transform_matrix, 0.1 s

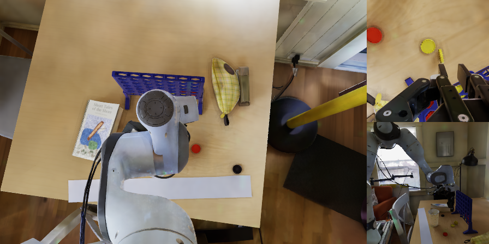R 575 84 131, 13 -1 -99, 62 78 7, 22. Camera 420 41 968, 16 -1 -99, -6 -100 0
matrix: -0.777 0.616 0.131 0.575 0.620 0.785 -0.012 0.084 -0.110 0.071 -0.991 0.131; gripper: 0.022

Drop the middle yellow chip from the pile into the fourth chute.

matrix: -0.833 0.528 0.165 0.589 0.523 0.849 -0.077 0.083 -0.180 0.023 -0.983 0.092; gripper: 0.021
